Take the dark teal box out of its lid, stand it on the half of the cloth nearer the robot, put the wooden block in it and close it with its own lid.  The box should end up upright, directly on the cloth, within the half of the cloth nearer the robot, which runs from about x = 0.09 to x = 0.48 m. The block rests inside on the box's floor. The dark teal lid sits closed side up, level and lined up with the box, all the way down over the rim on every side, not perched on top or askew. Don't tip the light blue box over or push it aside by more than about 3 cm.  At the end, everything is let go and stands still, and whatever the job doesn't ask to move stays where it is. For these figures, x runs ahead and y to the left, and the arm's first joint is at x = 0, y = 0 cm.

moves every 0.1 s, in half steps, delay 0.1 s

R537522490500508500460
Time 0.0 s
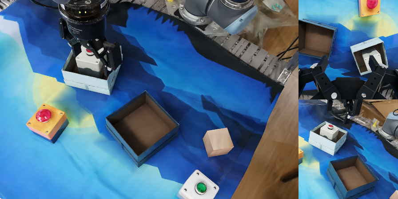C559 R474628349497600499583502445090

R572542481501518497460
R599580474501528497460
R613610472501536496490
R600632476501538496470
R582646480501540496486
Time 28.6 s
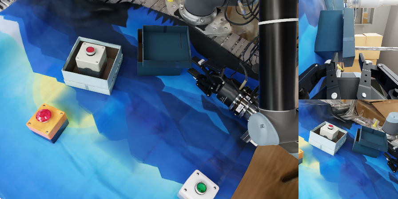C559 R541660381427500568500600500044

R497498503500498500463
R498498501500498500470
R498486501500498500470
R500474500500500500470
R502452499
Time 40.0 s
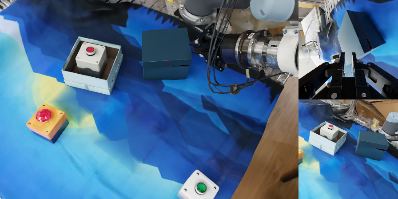C559 R539644383446565553453424545020

R459566541473498475480
R471552528485500486489
R481536519492500494500
R489522510
R494512506
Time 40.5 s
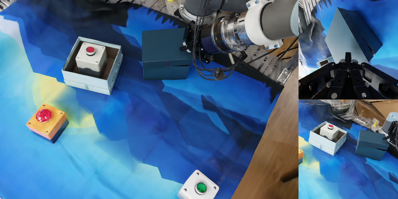C559 R533652388455578543443438554000

R497506503
R498504501
hold
R498508501
R498514501
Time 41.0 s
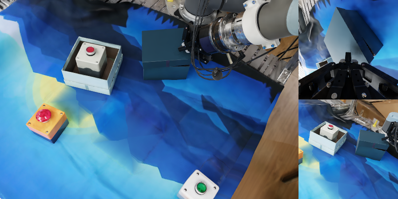C559 R533653388455579542443439555000

R500520500
R500524500
R500520500
R500520500
R500520500
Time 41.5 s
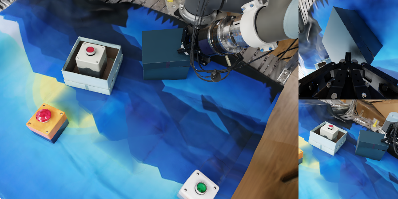C559 R533656389455579542443439555000

R502518499
R502518499
R502518499
R502516499
R502516499
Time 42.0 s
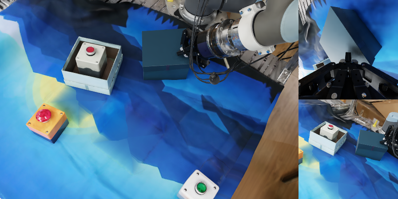C559 R532658389455579542443439555000

R502514499
R502512499
R502512499
R502510499
R502510499
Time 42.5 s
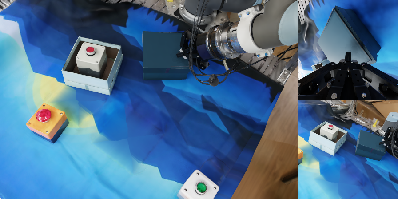C559 R532660389455579542443439555000

R502510499
R502508499
R502508499
R502508499
R502508499
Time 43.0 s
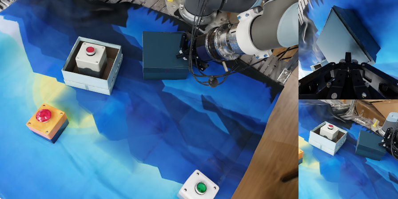C559 R532661389455579542443439555000

R502508499
R502508499
R502508499
R502510499
R502508499
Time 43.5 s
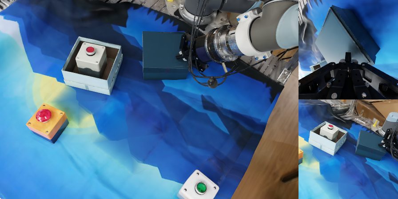C559 R532663389455579542443439555000

R502506499
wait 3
R502476499
R502452499
R523418480502500499540
R545394458500500500540
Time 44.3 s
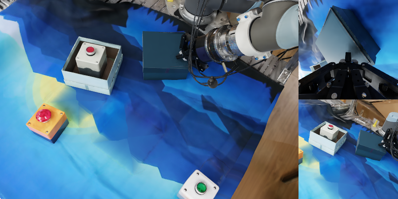C559 R532661389455579542443438555000

R566378439500500500540
R579372426500500500540
R565400441500500500540
R547430457500500500531
R528460476502500499520
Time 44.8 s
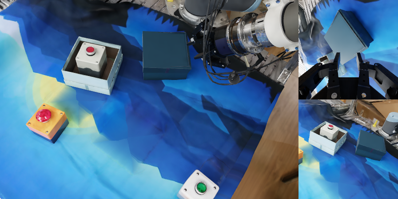C559 R541645380455579542443438555040

R515480489502500499520
R508490493502500499510
R505496496
R504498499
hold
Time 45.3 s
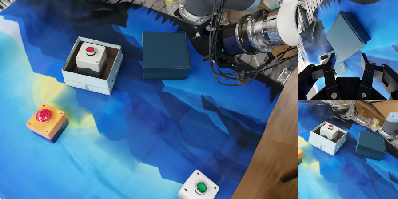C559 R543641378455579543443438554060

hold
hold
hold
hold
hold
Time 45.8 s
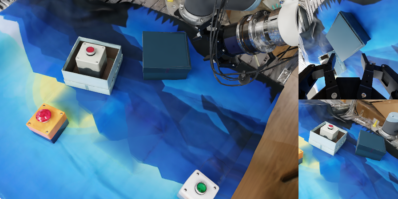C559 R544641378456579543443438554060

hold
hold
hold
hold
hold
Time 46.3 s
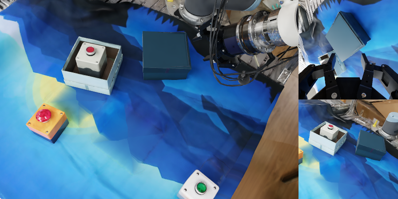C559 R544641378455579543443438554060

hold
hold
hold
hold
hold
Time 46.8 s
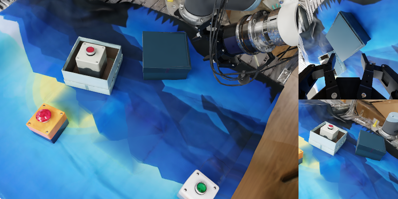C559 R543641378455579543443438554060

done
